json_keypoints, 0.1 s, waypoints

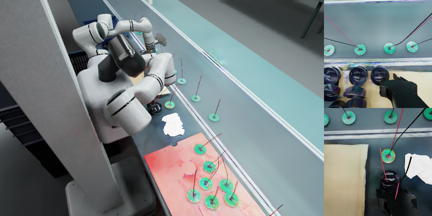R 201 126 26, -2 0 -100, 1 -100 0, 62. L 362 426 51, 17 1 -99, 0 -100 -1, 25. Camera -69 -610 869, 29 62 -73, 91 -42 0
{"right": {"points": [203.8, 125.5, 146.2, 201.0, 166.5, 26.3, 201.4, 84.8, 26.2]}, "left": {"points": [341.2, 424.8, 169.2, 361.5, 402.9, 50.8, 361.7, 448.2, 51.1]}}

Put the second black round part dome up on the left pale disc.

{"right": {"points": [203.3, 124.8, 136.0, 201.1, 160.3, 16.2, 201.3, 90.3, 15.9]}, "left": {"points": [336.7, 429.0, 151.1, 360.5, 406.6, 33.3, 360.3, 452.8, 33.6]}}
